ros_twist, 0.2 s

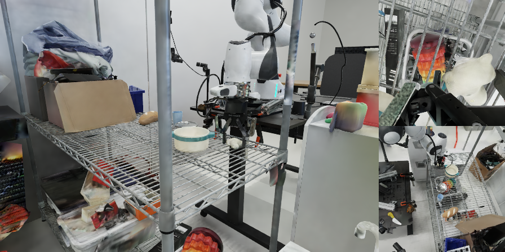R 606 281 14, 1 0 -100, -38 92 0, 64. Camera 1252 810 293, -62 -74 -25, -77 64 0

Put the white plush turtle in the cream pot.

twist: {linear: {x: 0.003, y: 0.002, z: 0.001}, angular: {x: 0.00, y: 0.00, z: 0.00}}
gripper: {position: 0.024}
